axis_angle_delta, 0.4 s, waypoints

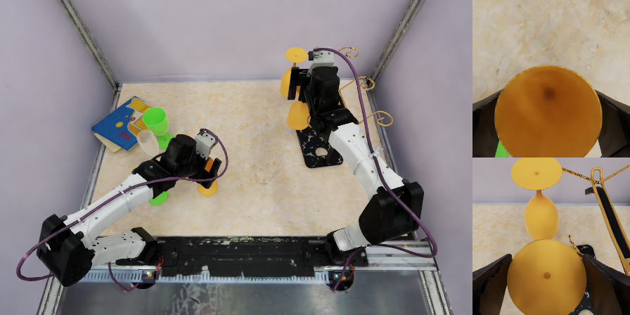R 461 -211 303, 97 0 -25, 0 -100 1, 75. L 251 114 139, 58 -44 -68, -61 -79 -1, 86. Camera -162 -15 954, 48 3 -87, 1 -100 -3

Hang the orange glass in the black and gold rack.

right position: -0.1 0.0 0.4; rotation: 0.04 -0.97 0.26 0.6; gripper: 6.3
left position: 0.0 0.0 0.0; gripper: 8.7
